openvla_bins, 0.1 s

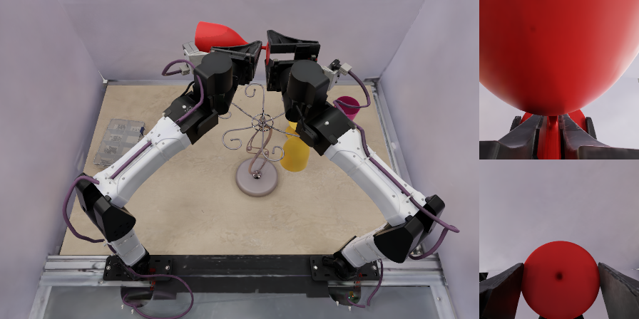R 76 -257 706, -4 -86 50, 1 50 86, 75. L 35 -262 711, 26 -83 50, -2 -52 -85, 9. Camera 968, 0 -49 -87

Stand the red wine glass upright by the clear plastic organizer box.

128 128 128 128 128 128 254 128 128 128 128 128 128 0
